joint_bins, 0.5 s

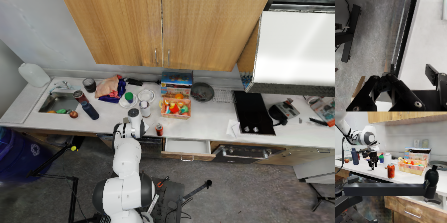R joints 14 15 12 -117 -2 136 89, 545 272 273, 4 8 -100, 88 48 7, 60. Camera 188 -96 1340, 49 18 -85, 36 -93 1

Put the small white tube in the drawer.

146 161 128 183 111 97 143 176
